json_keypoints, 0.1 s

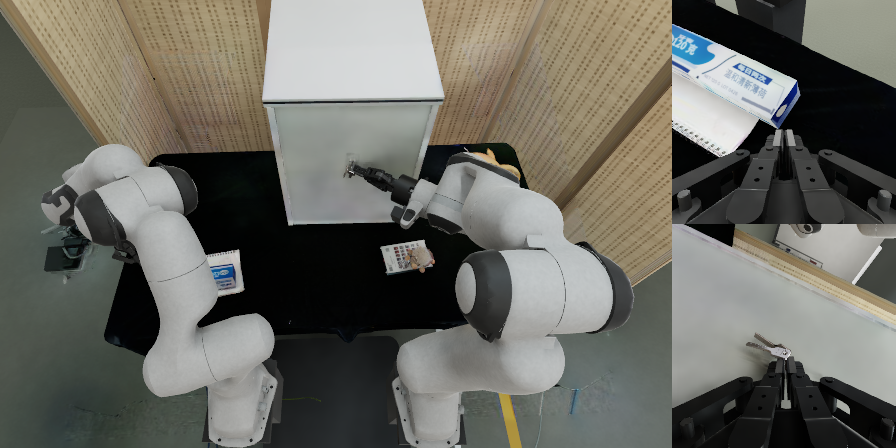R 472 -59 351, 48 88 0, -36 19 91, 2. L 330 575 71, -54 -46 -70, -65 76 0, 4. Camera -194 2 1182, 52 0 -86, 1 -100 1
{"right": {"points": [415.1, -164.3, 350.4, 476.5, -61.0, 340.6, 468.4, -56.7, 361.1]}, "left": {"points": [394.8, 630.1, 156.0, 322.3, 583.9, 71.4, 337.7, 565.8, 71.4]}}

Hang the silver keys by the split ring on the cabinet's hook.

{"right": {"points": [410.1, -165.8, 347.8, 472.9, -63.4, 338.8, 465.4, -59.2, 357.4]}, "left": {"points": [394.6, 629.9, 156.1, 322.2, 583.8, 71.4, 337.5, 565.7, 71.5]}}
